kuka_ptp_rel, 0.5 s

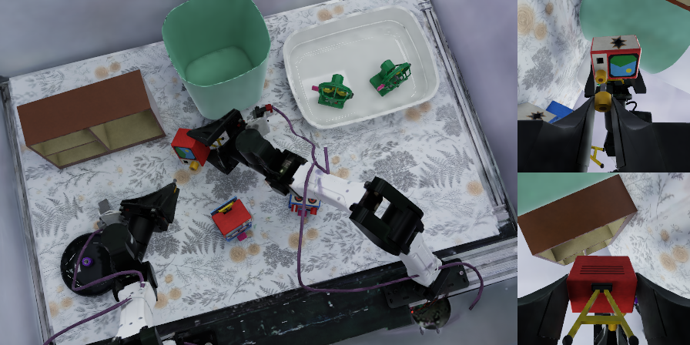R joints 41 123 82 16 2 100, 448 116 131, 71 55 -44, -43 -15 -89, 76. L joints 4 81 24 34 33 -94, 355 212 141, 82 -47 -32, 41 9 91, 17. Camera 57 88 1387, 22 -6 -97, -27 -96 0

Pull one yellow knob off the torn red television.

R: GRIP(35.2)
L: PTP_REL {A1 -3.85, A2 -0.59, A3 0.58, A4 -4.30, A5 -15.12, A6 15.52}
L: GRIP(0.0)
